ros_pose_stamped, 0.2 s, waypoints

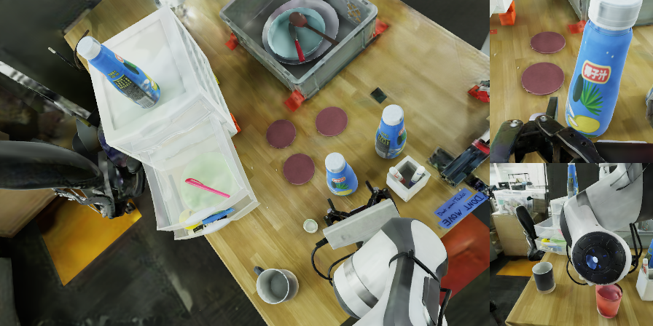R 645 -138 136, 76 41 -50, 48 -88 2, 83. Camera 467 -203 979, 26 35 -90, 11 -94 -33
pose: {position: {x: 0.6451, y: -0.1380, z: 0.1365}, orientation: {x: -0.838, y: -0.219, z: -0.487, w: 0.116}}
gripper: {position: 0.0830}

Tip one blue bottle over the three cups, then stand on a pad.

pose: {position: {x: 0.6546, y: -0.1337, z: 0.1312}, orientation: {x: -0.840, y: -0.204, z: -0.488, w: 0.122}}
gripper: {position: 0.0825}
